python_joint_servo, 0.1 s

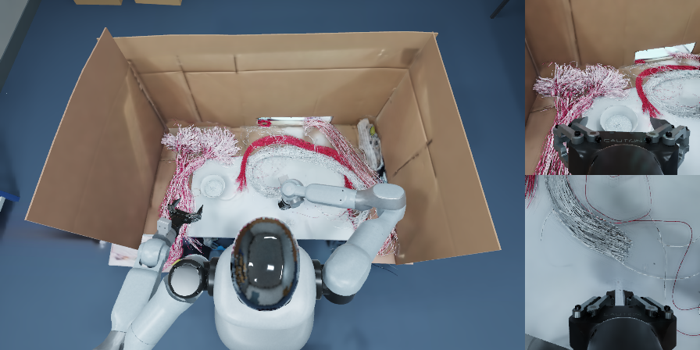R joints 7 52 -74 105 136 -32 62, 337 -99 28, 1 0 -100, 34 -94 0, 14. L joints 133 -52 -71 -137 -45 17 9, 305 319 229, 79 -22 -56, -28 -96 -1, 101. Camera -17 3 1393, 36 1 -93, 3 -100 0
right.servo_j([0.125, 0.904, -1.296, 1.837, 2.368, -0.561, 1.086])
right.gripper.move(0.014)
left.servo_j([2.326, -0.908, -1.231, -2.390, -0.792, 0.291, 0.161])
left.gripper.move(0.101)

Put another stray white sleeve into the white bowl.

right.servo_j([0.121, 0.902, -1.299, 1.835, 2.363, -0.559, 1.082])
